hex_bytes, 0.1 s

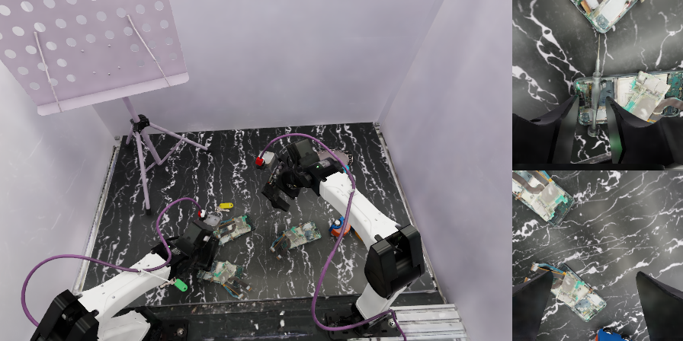R 51 802 456, -56 78 28, 42 -3 91, 92. L -183 929 289, 18 89 42, 94 -3 -33, 33. Camera 974, -2 83 56, 100 3 0

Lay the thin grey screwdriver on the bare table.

8008008008008008000167DB80781B8137D3803B4B
